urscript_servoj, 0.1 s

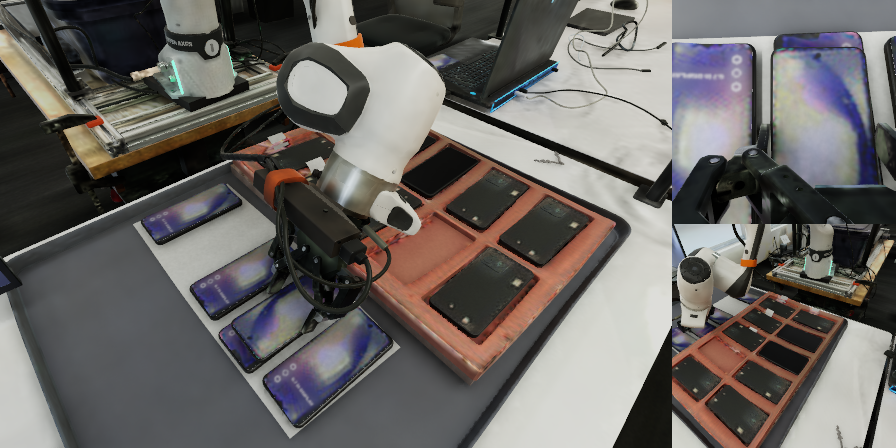R joints -2 49 -18 -96 -36 142 -66, 622 -300 26, -7 -57 -82, -99 13 0, 75. Camera 858 -480 466, -47 54 -69, 74 67 2
servoj([-0.0384, 0.8485, -0.3083, -1.6809, -0.6284, 2.4853, -1.1448])
rq_move(37)

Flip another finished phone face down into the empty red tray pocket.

servoj([-0.0377, 0.8163, -0.3063, -1.6983, -0.6264, 2.4718, -1.1552])
rq_move(127)
